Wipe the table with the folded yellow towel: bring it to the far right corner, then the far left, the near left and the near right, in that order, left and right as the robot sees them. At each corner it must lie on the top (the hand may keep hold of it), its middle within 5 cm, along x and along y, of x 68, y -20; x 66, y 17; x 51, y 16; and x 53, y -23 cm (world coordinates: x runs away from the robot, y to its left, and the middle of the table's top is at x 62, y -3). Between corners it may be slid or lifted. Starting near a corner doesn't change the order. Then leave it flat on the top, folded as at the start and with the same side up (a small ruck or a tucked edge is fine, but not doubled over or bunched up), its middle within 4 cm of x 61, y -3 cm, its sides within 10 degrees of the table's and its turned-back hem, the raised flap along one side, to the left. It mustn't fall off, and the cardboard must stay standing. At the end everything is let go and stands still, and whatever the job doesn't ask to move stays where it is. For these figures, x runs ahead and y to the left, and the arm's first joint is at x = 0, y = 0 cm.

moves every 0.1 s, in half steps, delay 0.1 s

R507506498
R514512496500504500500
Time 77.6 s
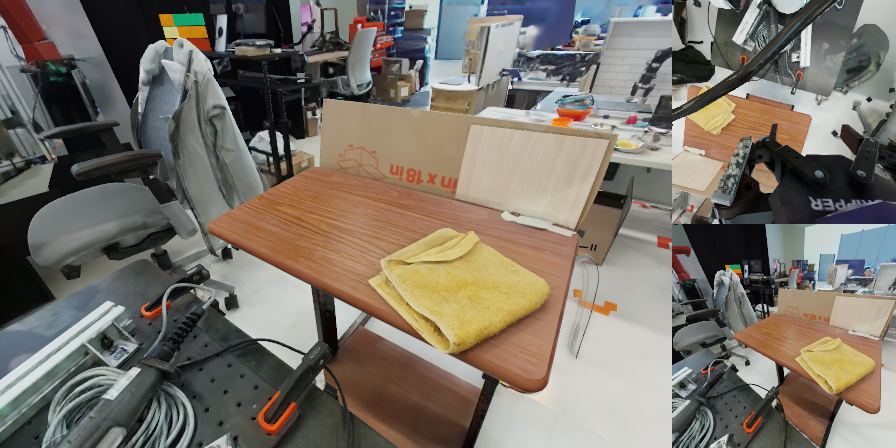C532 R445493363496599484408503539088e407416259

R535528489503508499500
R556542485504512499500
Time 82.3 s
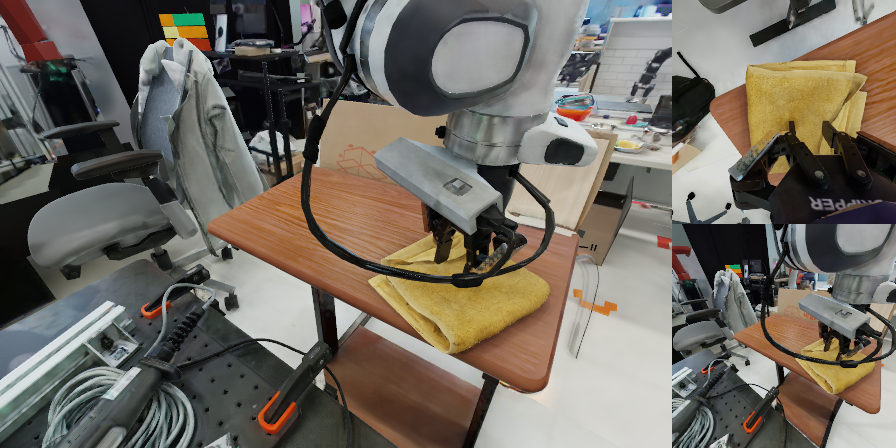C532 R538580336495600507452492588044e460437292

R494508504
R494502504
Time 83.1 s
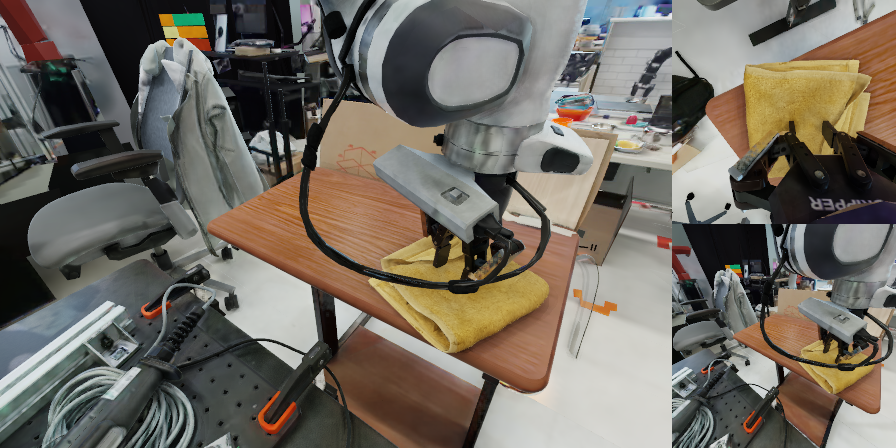C532 R538581336495600507452491587044e460438293

R494502500
R496502501
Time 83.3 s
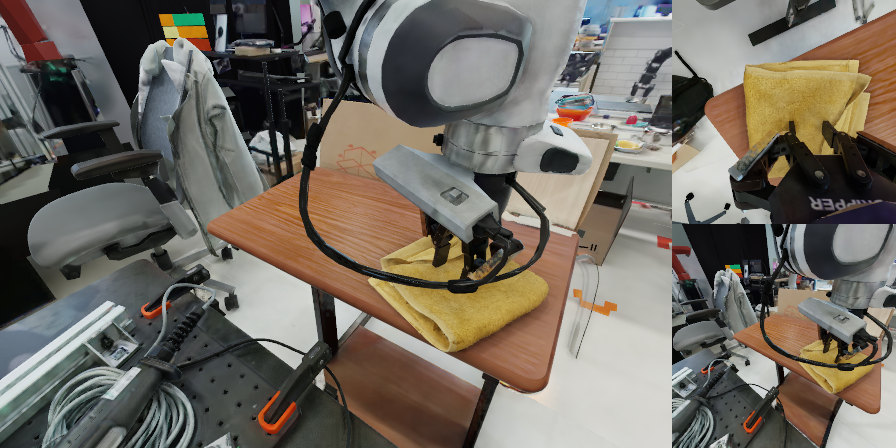C532 R537581336495600507452491587044e460438292

R496502499
R497502497
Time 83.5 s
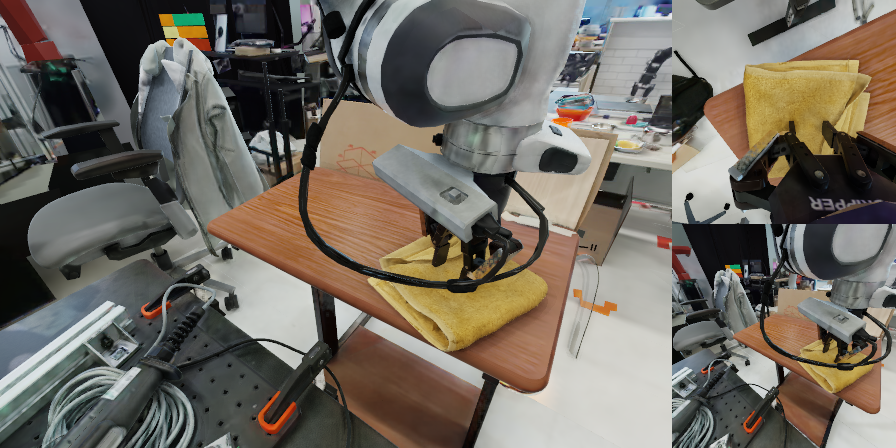C532 R537581336495600507452491587044e460438292

R497502497
R497502497
R497502497
R497502497
R497502497
R497502497
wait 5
R505500504500492500500
R509498510500486500500
R526498528500470500500
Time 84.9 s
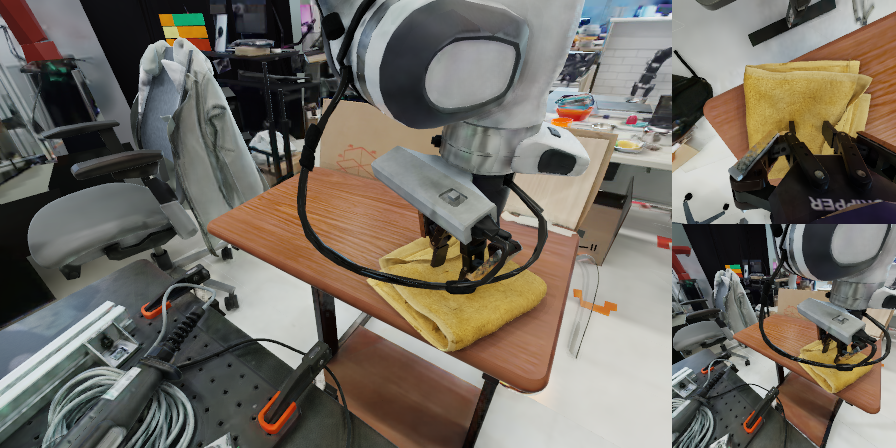C532 R537581336495600507450491586044e460438292

R541498546500458500500
R564500566499450502500
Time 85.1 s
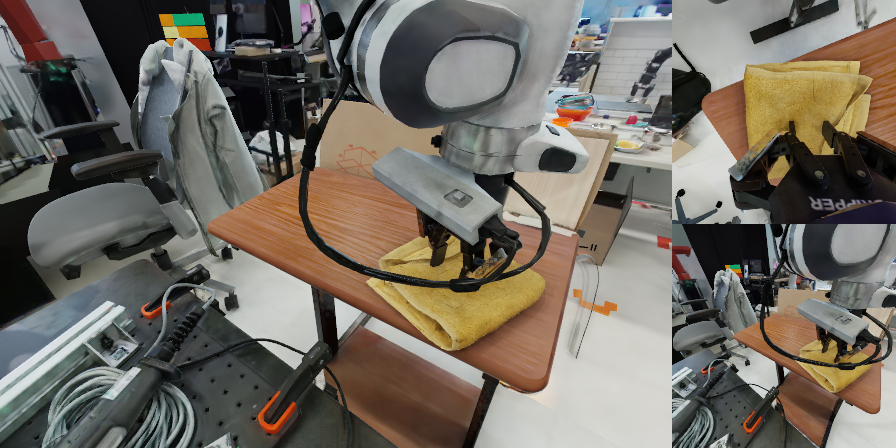C532 R537581338494600507443491581044e461439293

R581500578497446501500
R594502583498454499500
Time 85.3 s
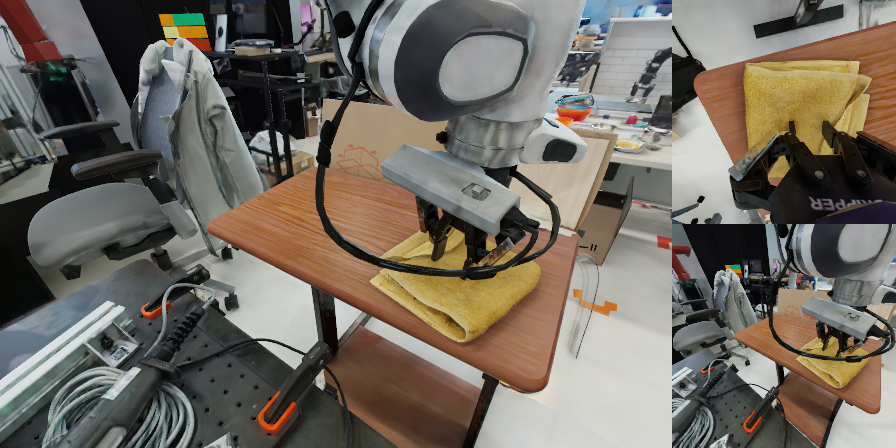C532 R540581343493599507432490573044e463441294

R598502584498462499500
R590502577498476499500
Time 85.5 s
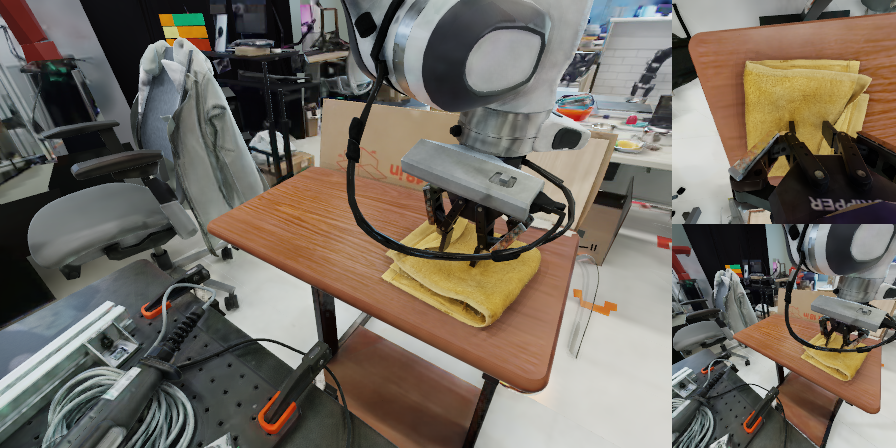C532 R545581349492599507425490566044e466445296

R581502572496486499500
R556502570496492499500
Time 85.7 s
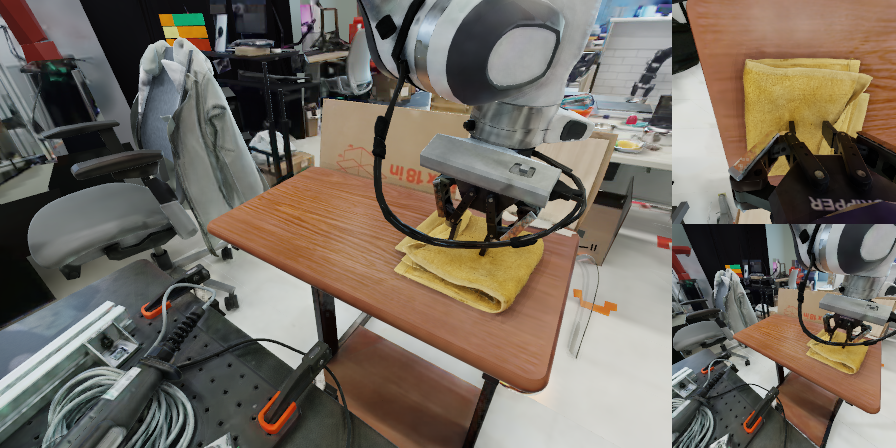C532 R550581354492599507423490562044e469449298

R535502571496496501500
R506500568
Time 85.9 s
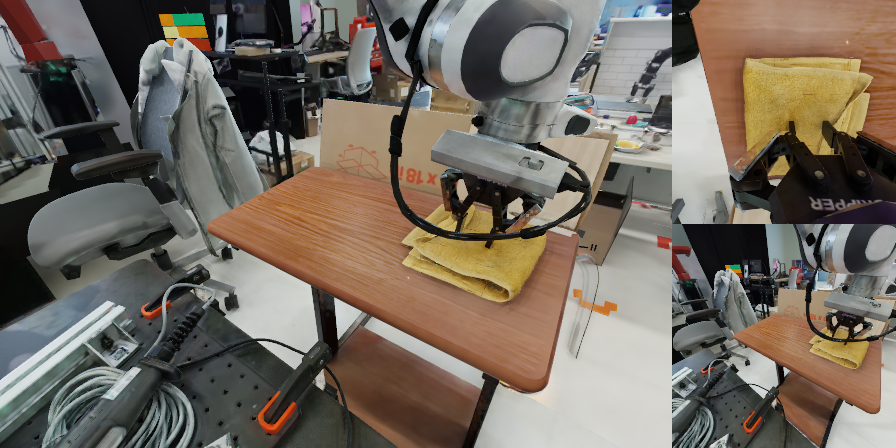C532 R552581358492599507421489561044e470452300

R484500564
R455500569494500498500
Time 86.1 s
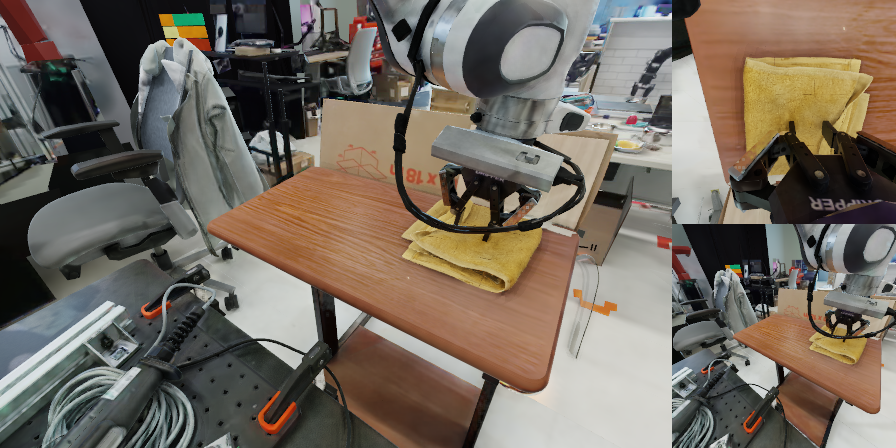C532 R551581363491599508421488560044e470454301

R433500572492502497500
R413500580492502497500
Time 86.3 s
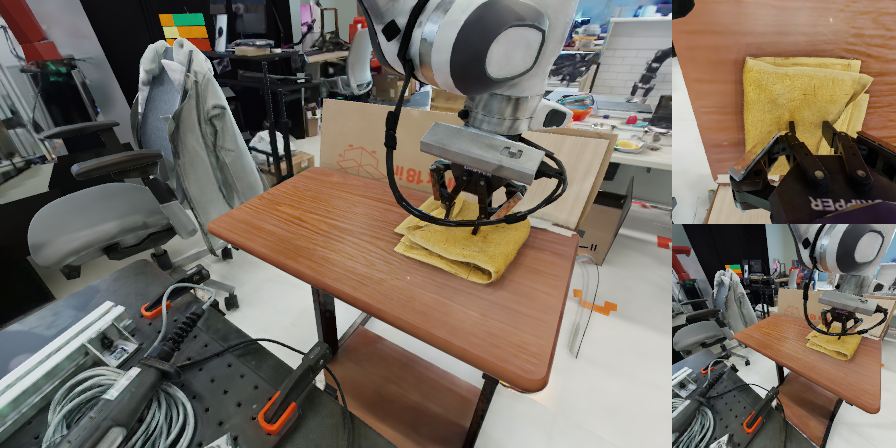C532 R547581368491599507421488560044e469454303

R398500582492502497500
R386498581494502498500
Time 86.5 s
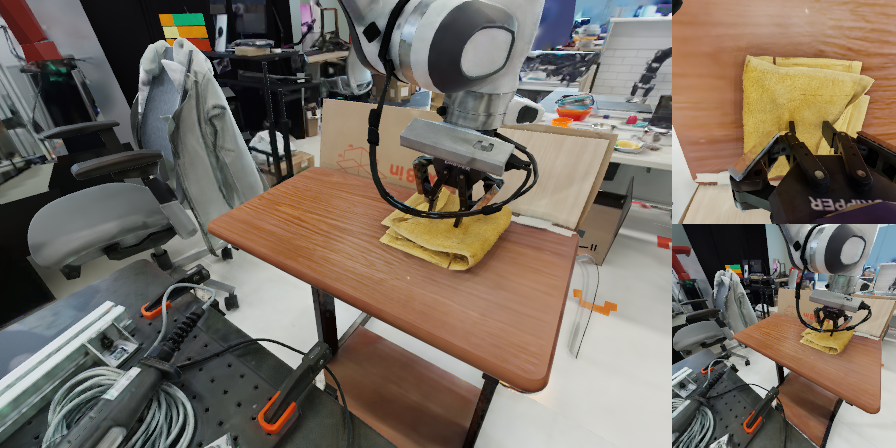C532 R541581375491599507421488560044e467453306

R378496579494502498500
R377496574495502496500
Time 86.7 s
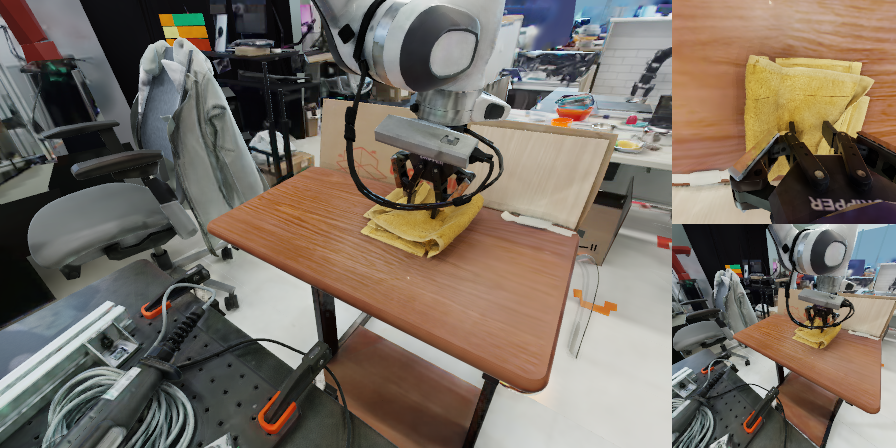C532 R532582383490599507421488560044e464452309

R378494573495504496500
R381494571495504496500
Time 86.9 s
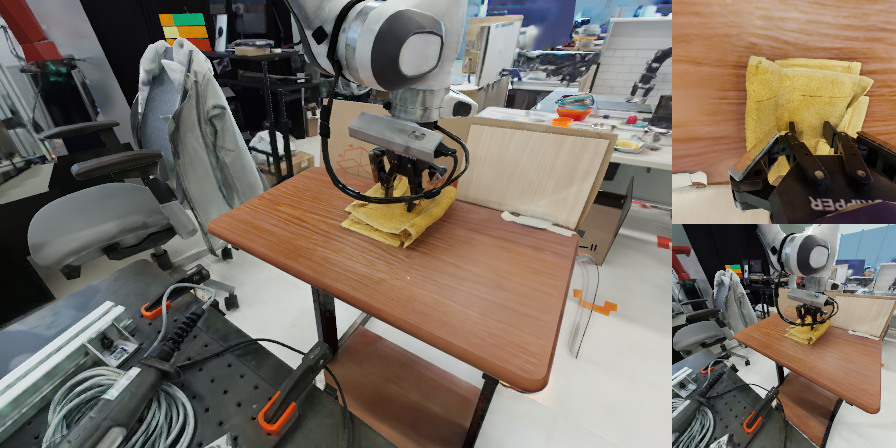C532 R523582389490599507421488560044e460451311

R382494572495504496500
R384494573495502496500
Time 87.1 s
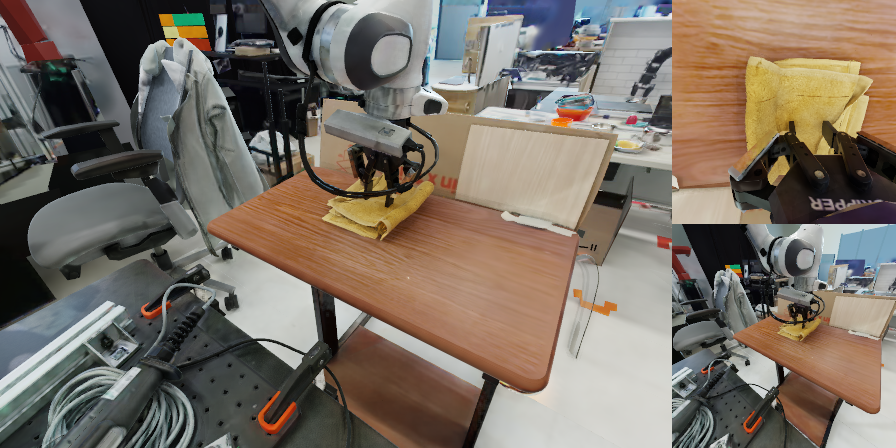C532 R514582396490599507421488560044e457451314

R386492575495502496500
R391492573495504496500
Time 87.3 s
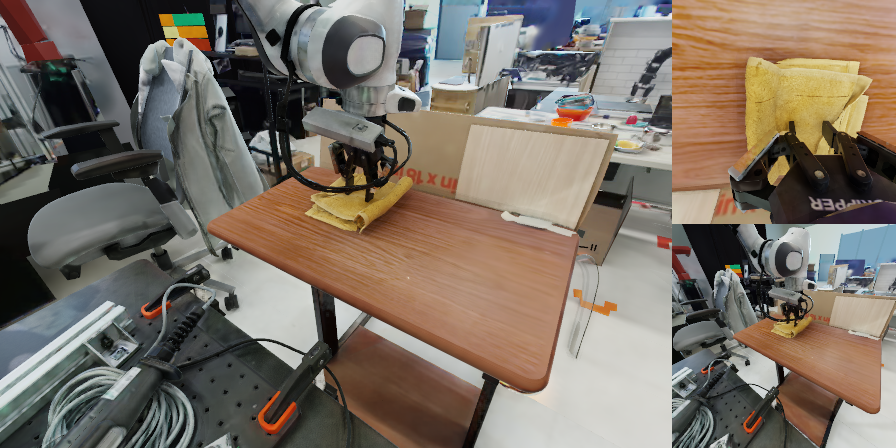C532 R504582402490599506421488560044e454450316

R395492572496504494500
R413494563496504494500
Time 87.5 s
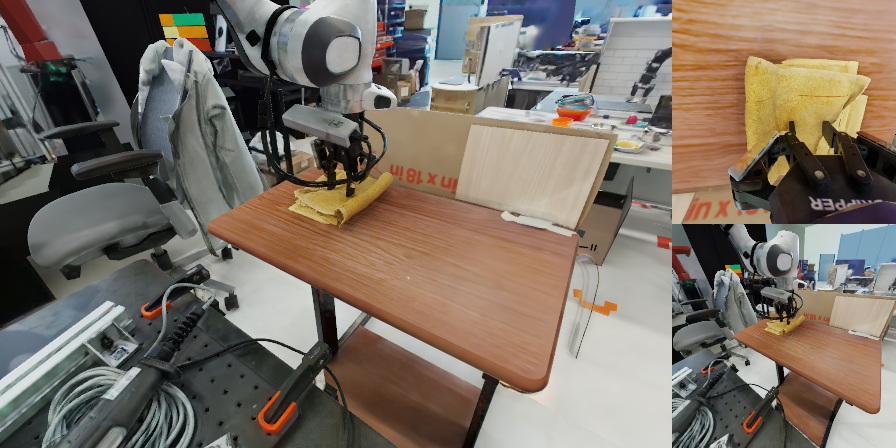C532 R495582408489599506421488560044e450450318

R429494554498504495500
R457496540498504495500
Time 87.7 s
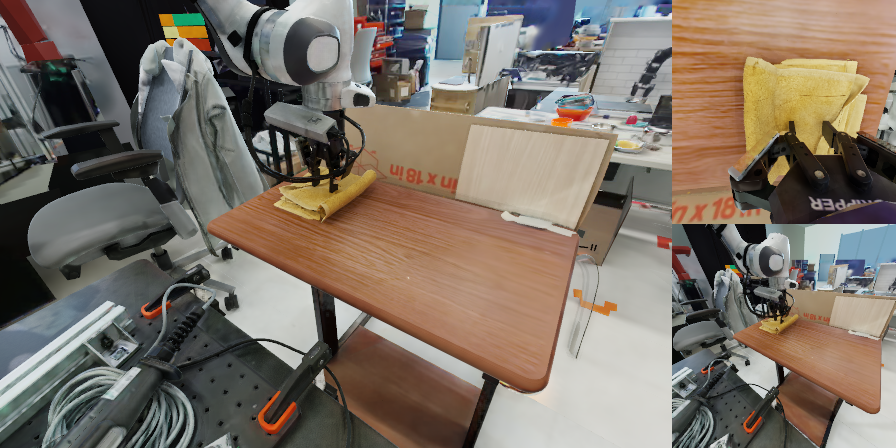C532 R488581412489599505421488560044e447450320

R477496530498504493500
R495496520498504493500
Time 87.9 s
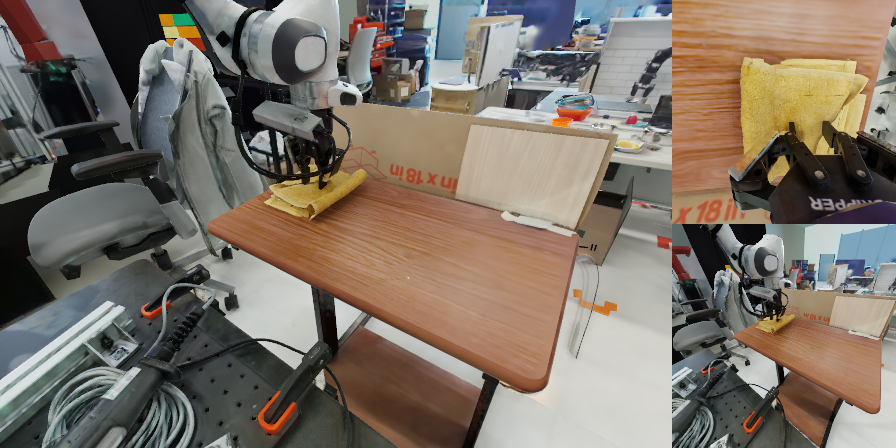C532 R484581414489599505421488560044e446450321

R506498515498502493500
R509498511498502495500
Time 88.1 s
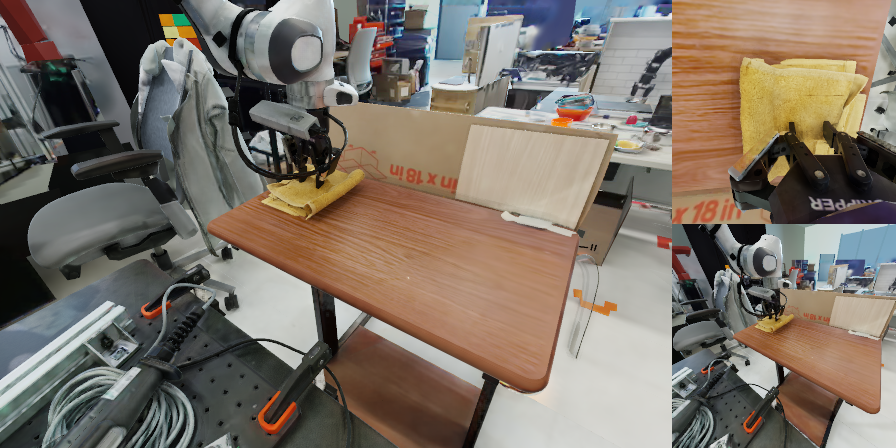C532 R484581414490599505421488560044e446450321

R509498511498502495500
R509498511498502495500
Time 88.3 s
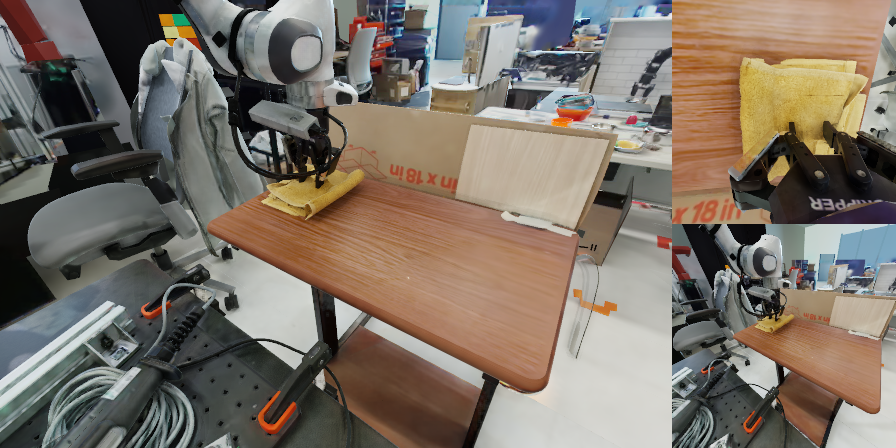C532 R484581414490599505421488560044e446450321

R509498511498502495500
R509498511
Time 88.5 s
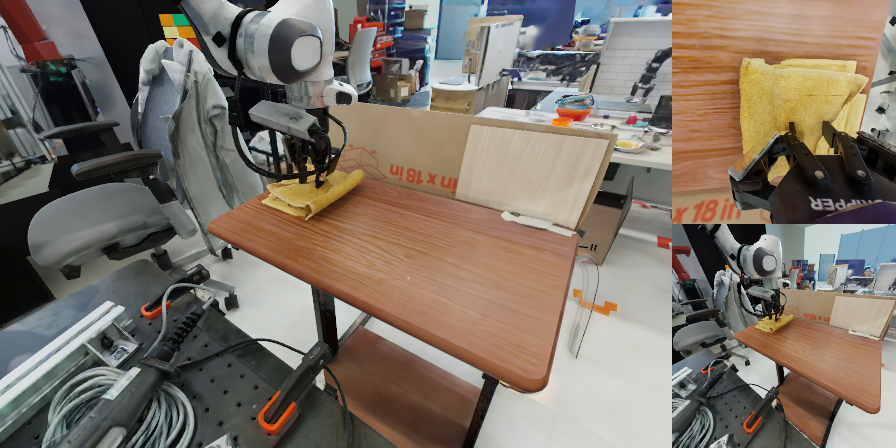C532 R484581414490599505421489560044e446450321

R509498511
R508498509
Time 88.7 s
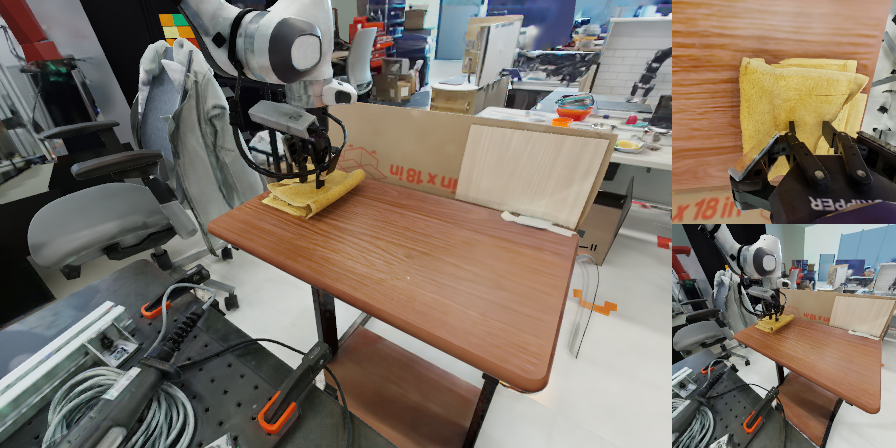C532 R484581415491600505421490561044e446451322

R505498504
hold
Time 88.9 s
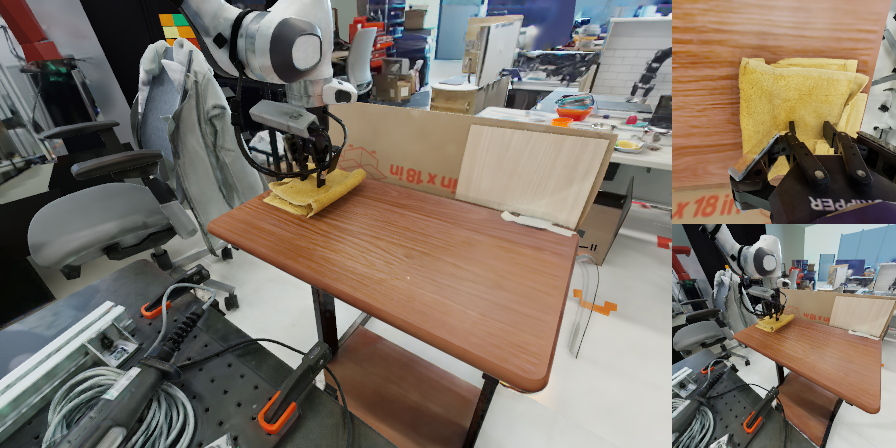C532 R485581416492600505421490561044e446451322

R501498496
R502498494
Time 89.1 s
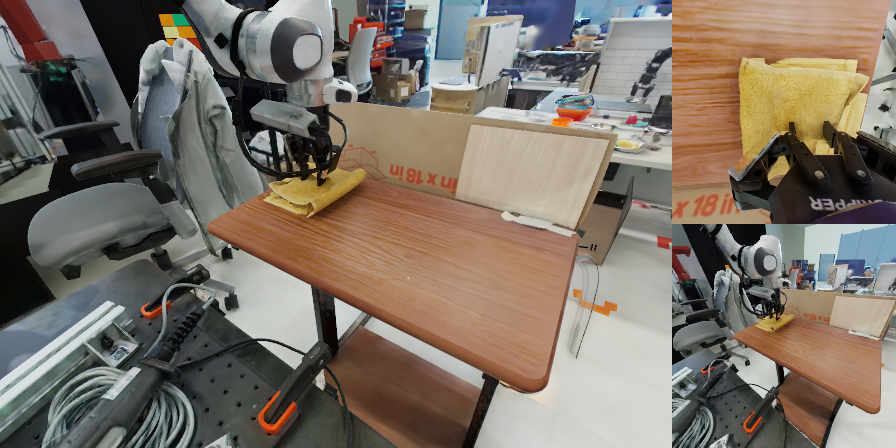C532 R485581416492600505421491561044e446451322

R502498494
R501498496
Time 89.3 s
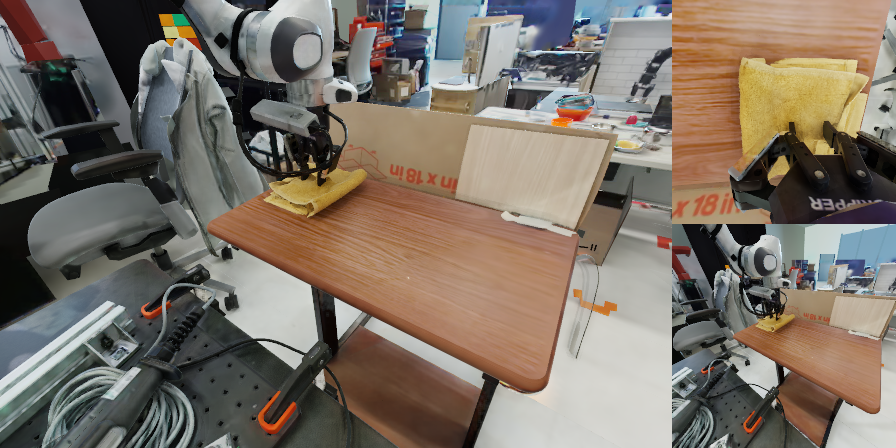C532 R485581416492600505421491561044e445451322

R499500496
hold
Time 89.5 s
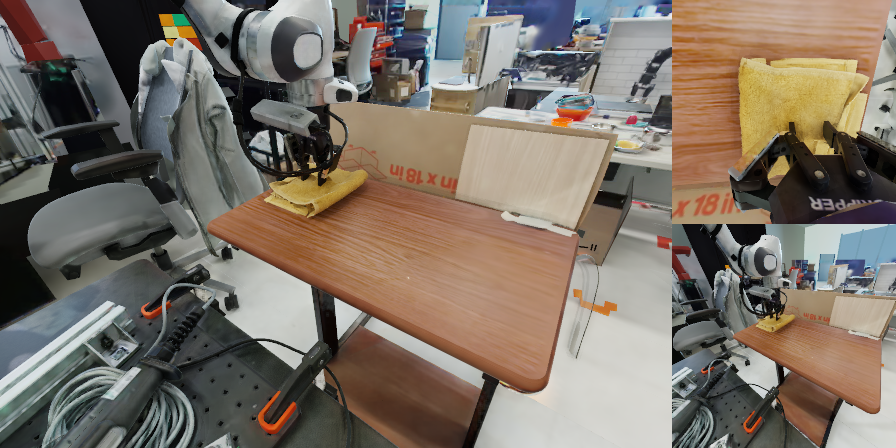C532 R485581416492600504421491561044e445451322

hold
hold
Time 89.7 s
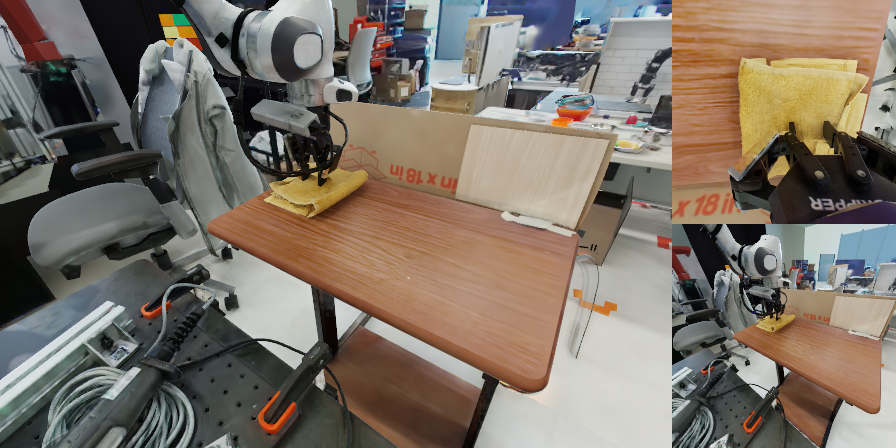C532 R485581416492600504421491561044e445451322

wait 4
R492500491
R488500485
R472500469500496500500
R457498454
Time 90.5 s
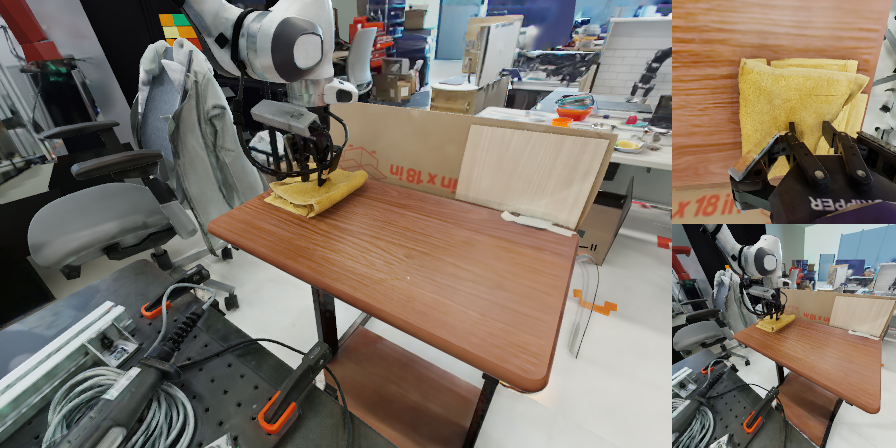C532 R485581415492600504421491561044e445451322

R435496429503492499500
R418494411503492499500
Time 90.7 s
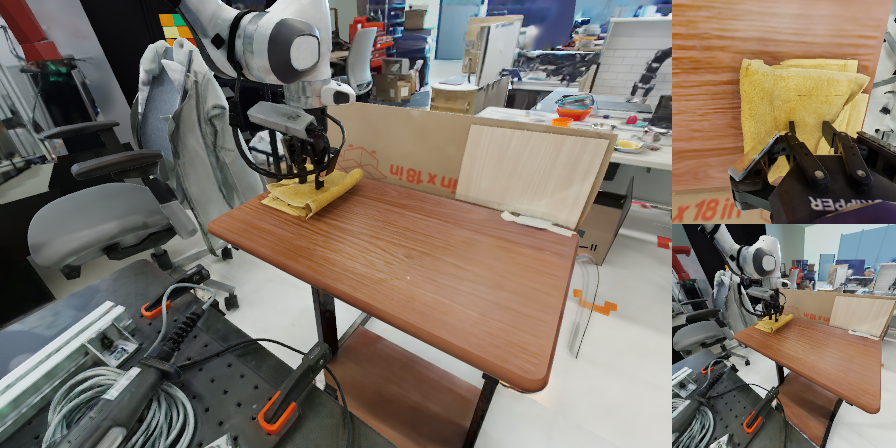C532 R482582413492600504421491560044e444449321

R411492402502492501500
R409492401502492501500
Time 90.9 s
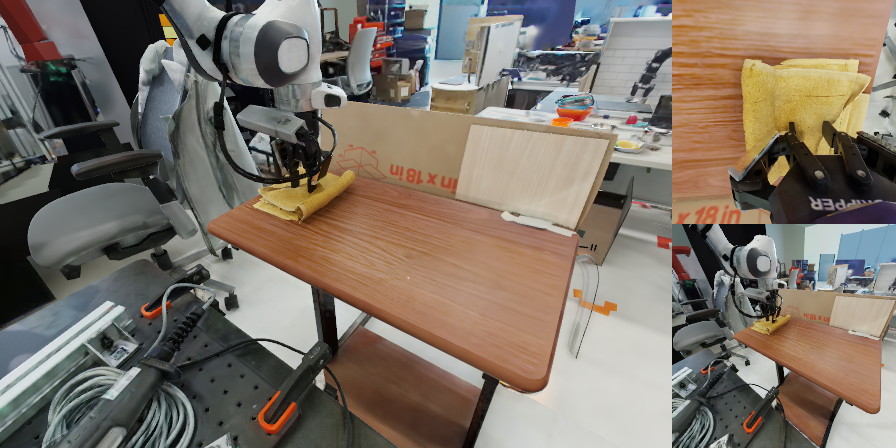C532 R477582408492600503420492559044e442445319

R422492406502494501500
R437492413
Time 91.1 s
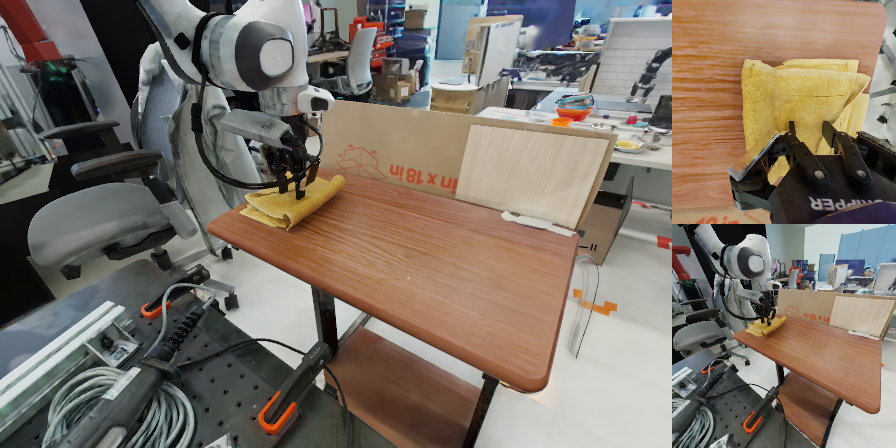C532 R472582402492600503419492558044e440441316

R463492416
R485492419
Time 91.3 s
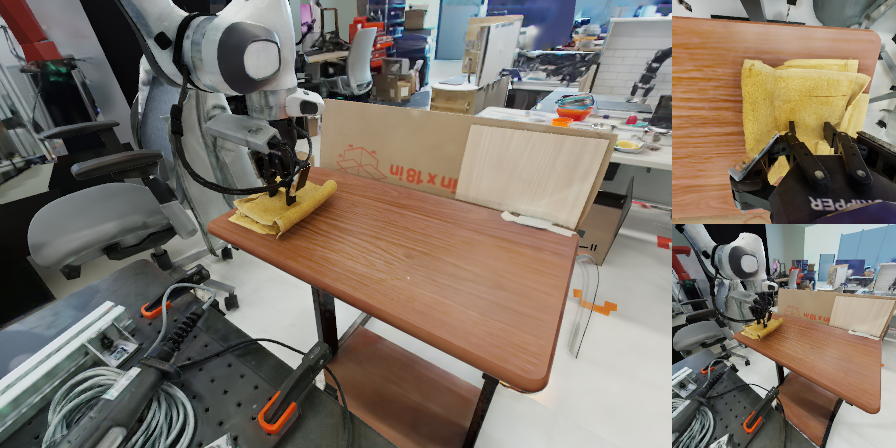C532 R469582396492600502419492558044e439439313

R513492426
R535492429
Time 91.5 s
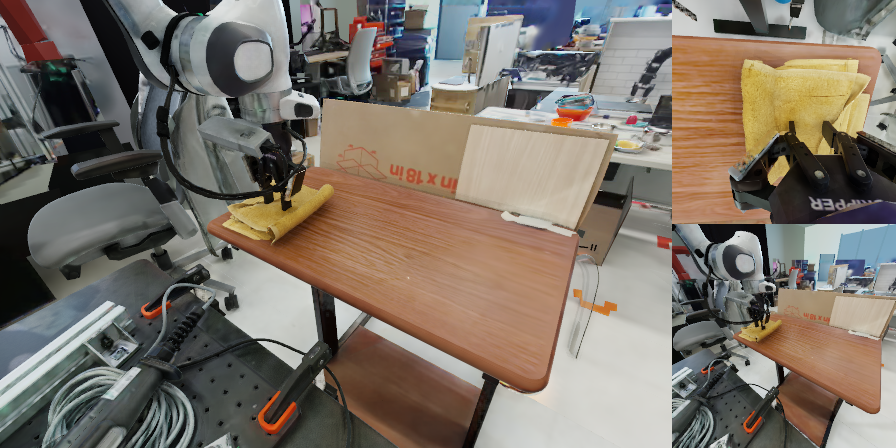C532 R469582392492600502419493558044e439437311

R561492428506498502500
R579492423506498502500
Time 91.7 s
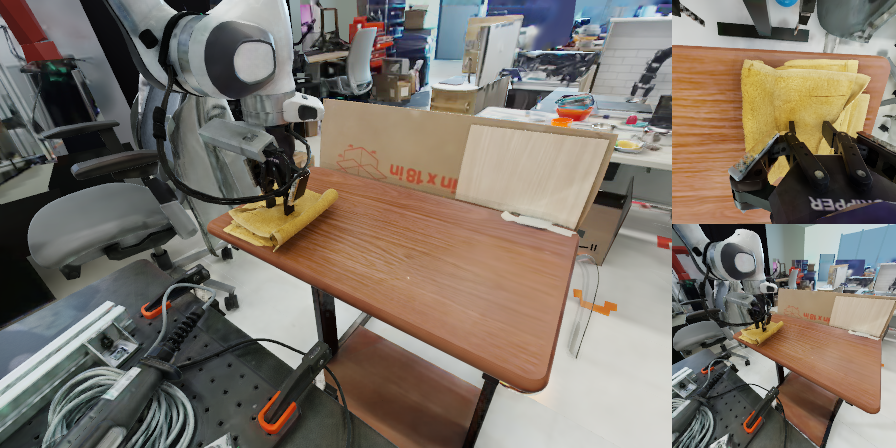C532 R473582387492600501419493558044e440436309

R594492416506498500500
R602492412506498500500
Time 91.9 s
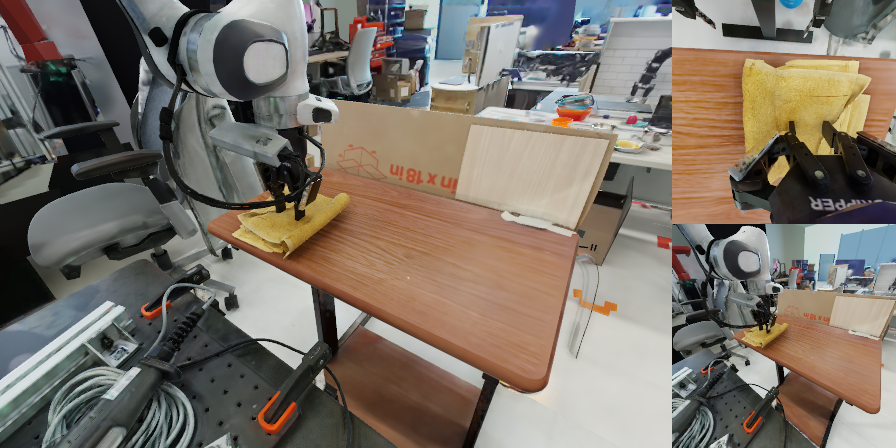C532 R480582381492600502419492558044e442435307

R605492409506498500500
R606492412506498500500
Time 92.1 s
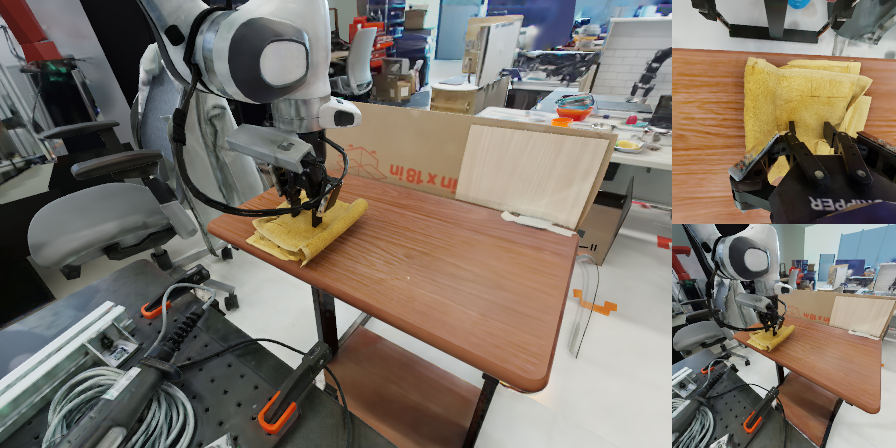C532 R488582374492600502419492558044e445435304

R604492411
R604492413
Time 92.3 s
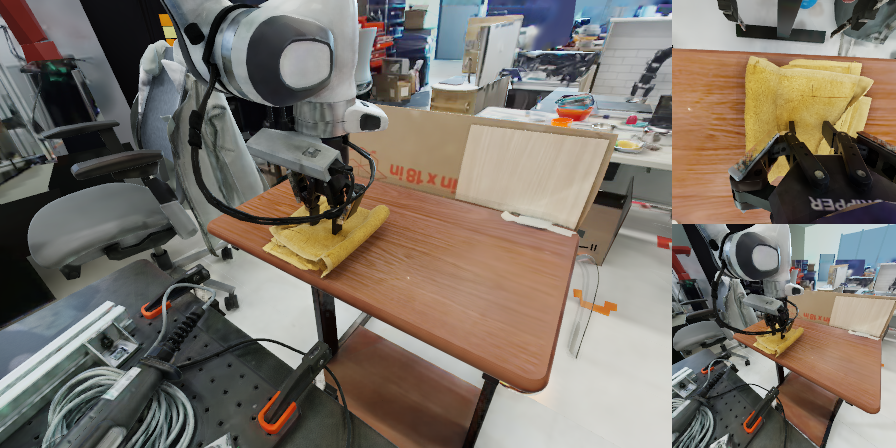C532 R497582368492600502419492558044e448434301

R601492414
R602492417
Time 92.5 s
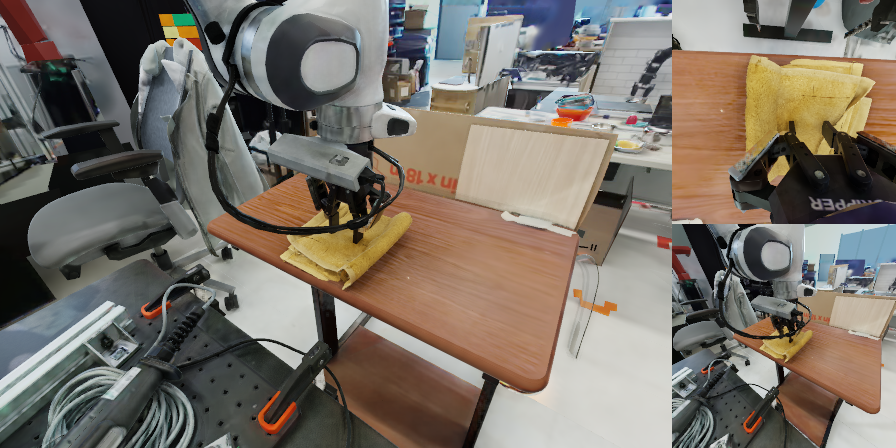C532 R505582360493600503419493558044e451434299

R606492420
R611492424
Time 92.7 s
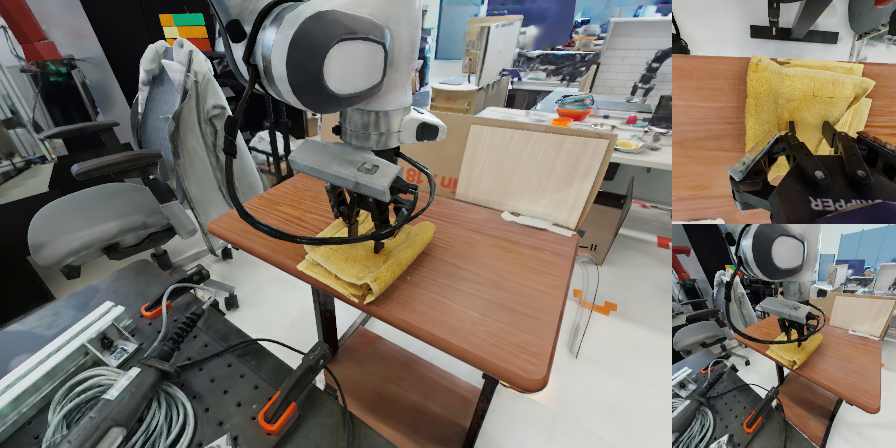C532 R513581353493600502419493558044e453435296

R613494429
R614498433
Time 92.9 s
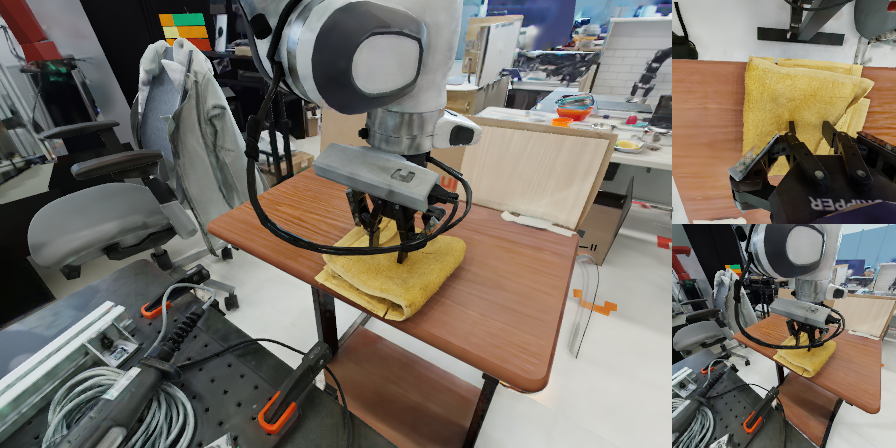C532 R521581346492600502419493558044e456435294

R606502443
R596502453506498502500
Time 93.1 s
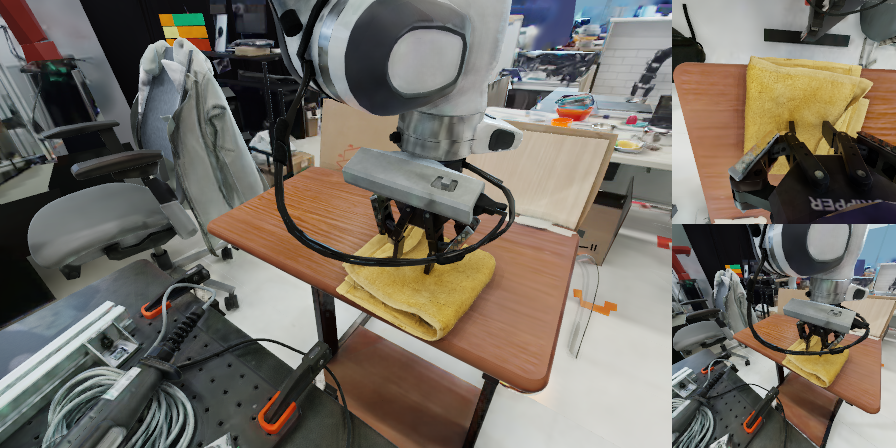C532 R529580339492600502419493558044e459436292

R578502470506498502500
R563502481506498500500
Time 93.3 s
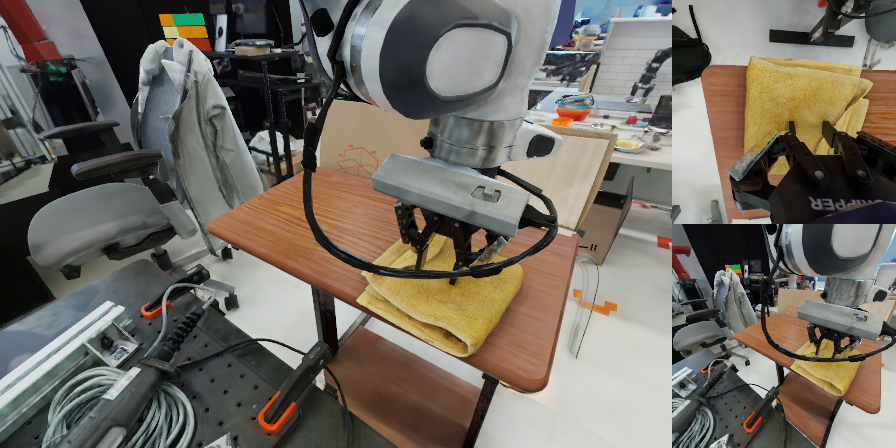C532 R535581335492600502419492558044e461437290

R544502502506496500500
R528502516506496500500
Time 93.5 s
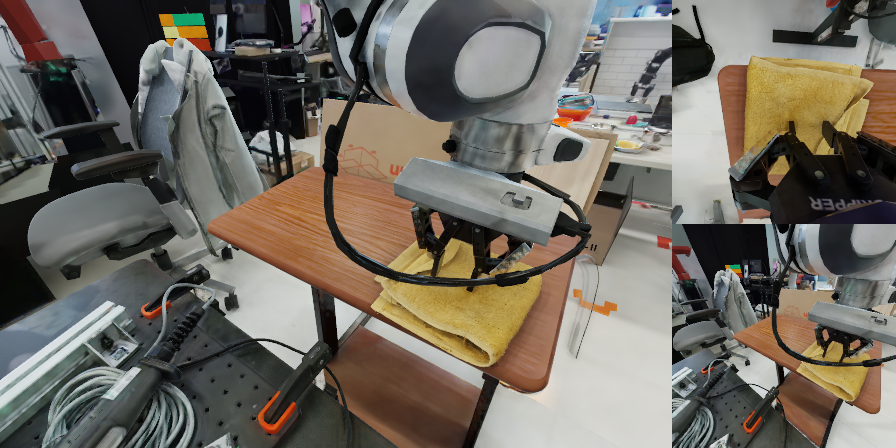C532 R538581333492600502419492558044e463438290

R511500535
R498500548
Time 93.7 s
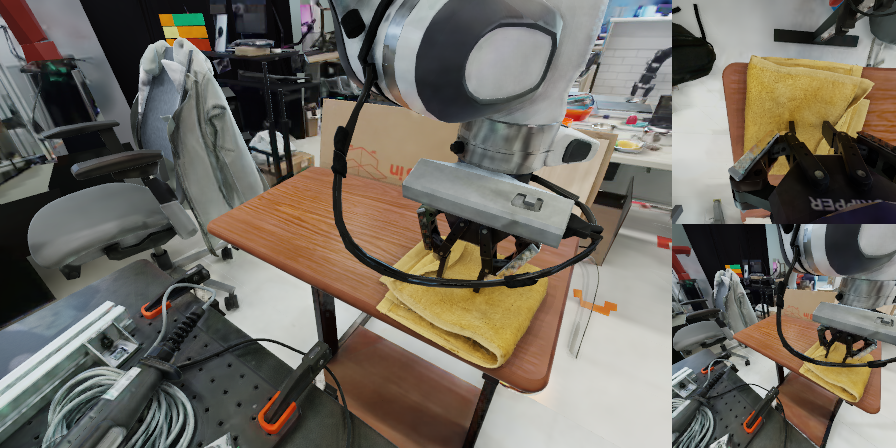C532 R539581333492600502419492558044e463439290

R480500571
R465500591
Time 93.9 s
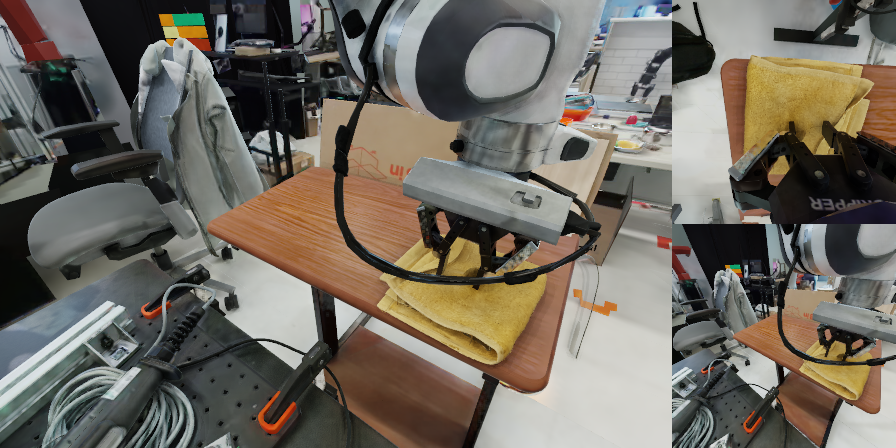C532 R538581336492600502418492557044e463439291

R449500613
R437500629
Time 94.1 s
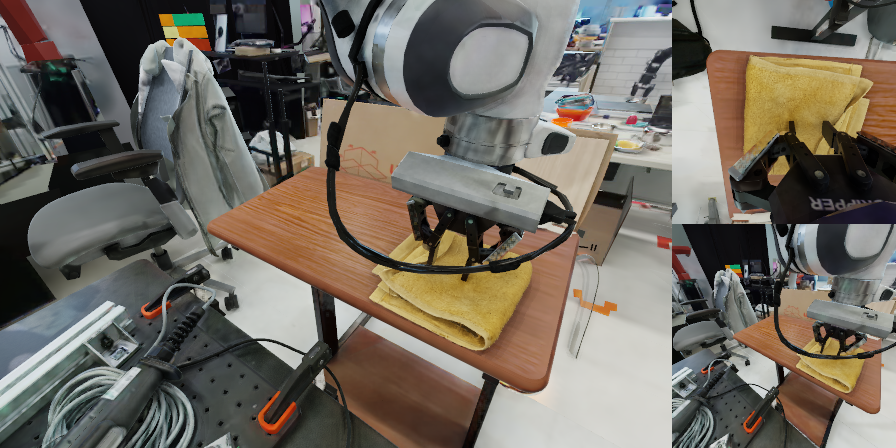C532 R534581342492600502418492556044e462439293

R433500636
R434502638
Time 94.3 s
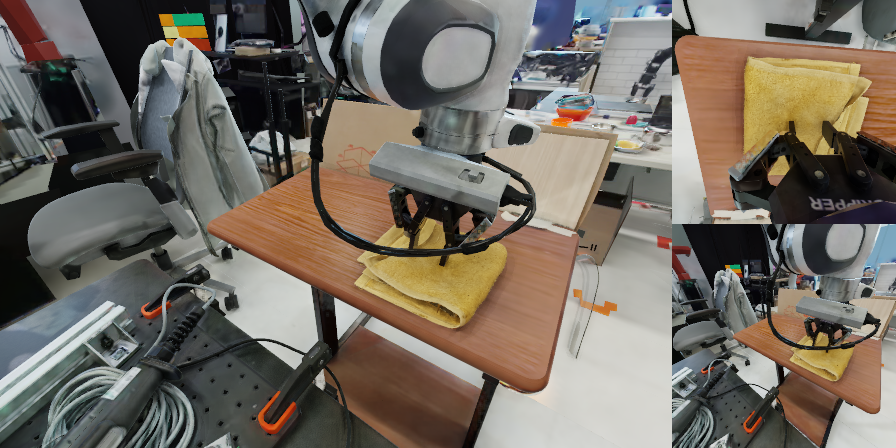C532 R528581351491600502418491556044e460439296

R440502632
R445502625
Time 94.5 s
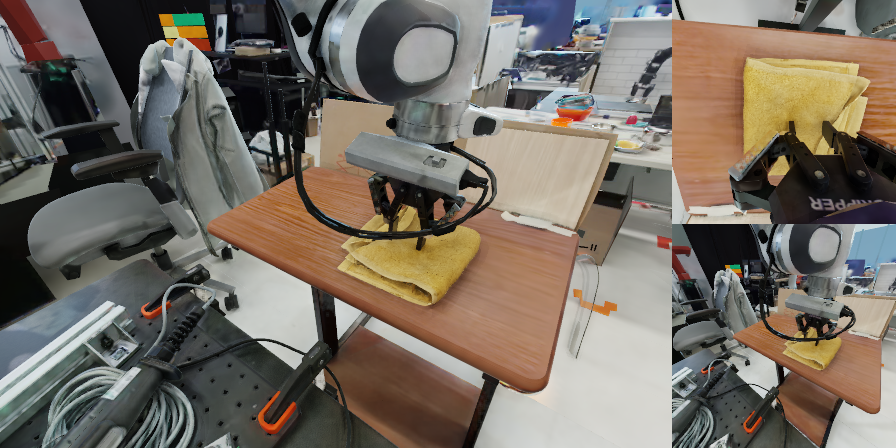C532 R522581361491600503418491556044e458440300

R457502608
R466502594
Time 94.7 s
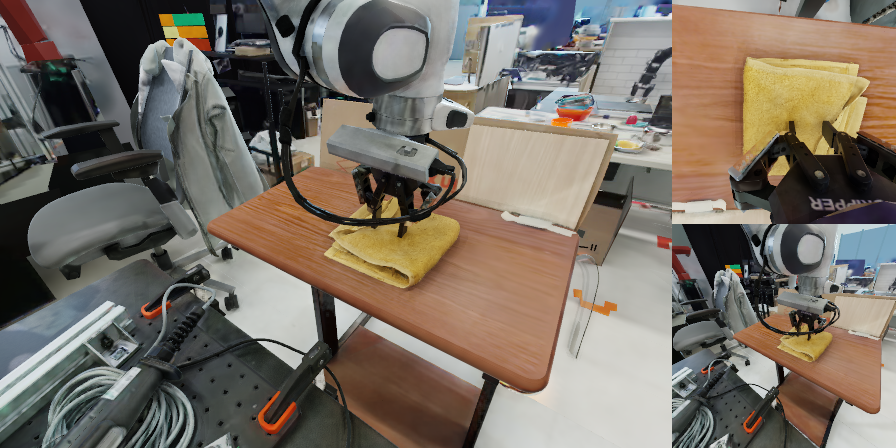C532 R517581369491600503418491556044e456440303

R481502569
R491502552
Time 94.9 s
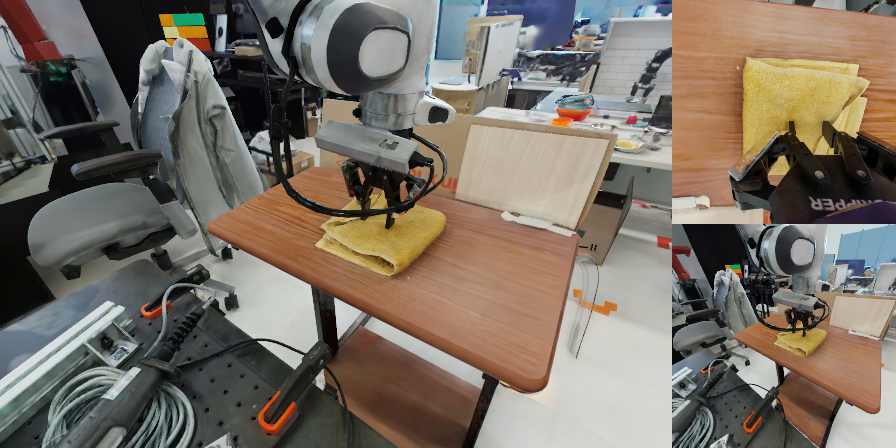C532 R514581374491600503418491556044e455441305

R501502534
R504502525
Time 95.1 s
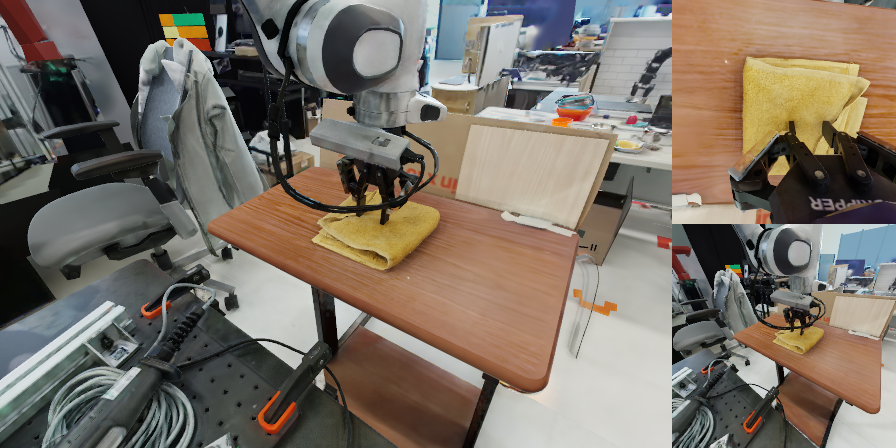C532 R513581376491600503418491556044e455442305

R506502519
R506500519
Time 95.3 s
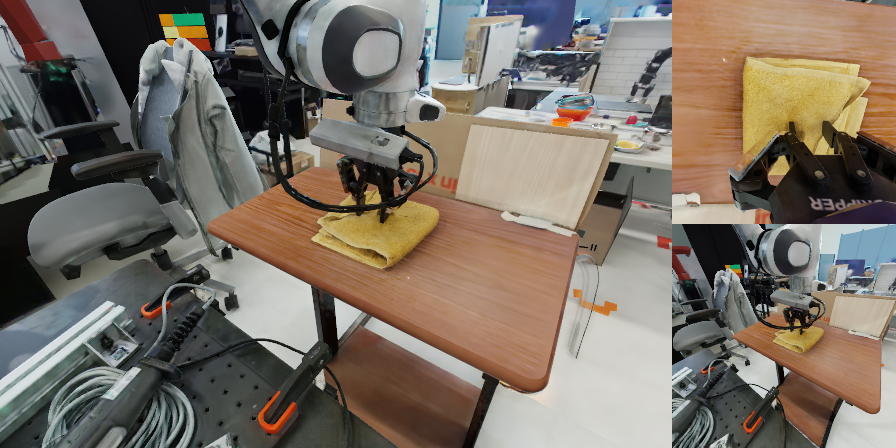C532 R514581376491600503418491557044e455442306

R506500519
R506500519
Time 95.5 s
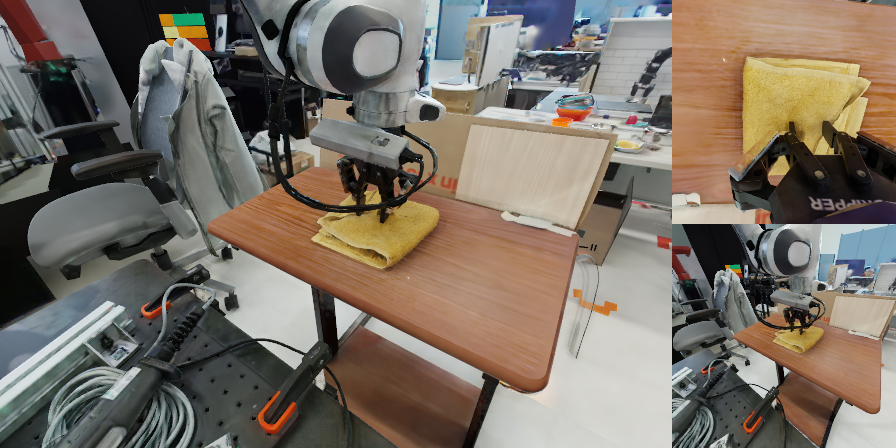C532 R514581376491600503418491557044e455442306

R505502516
R503502510
